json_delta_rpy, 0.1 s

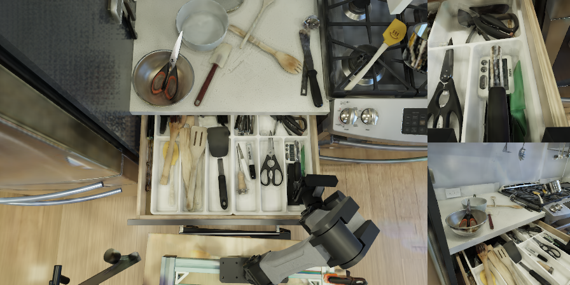R 261 -179 -100, 78 7 -62, -2 -99 -14, 23. Camera 149 123 1022, 23 0 -97, 0 -100 1

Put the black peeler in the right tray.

{"arm": {"position": {"x": 0.3, "y": -0.2, "z": -2.8}, "rotation": {"roll": -0.1, "pitch": -0.1, "yaw": 0.0}, "grip": 0.00}}
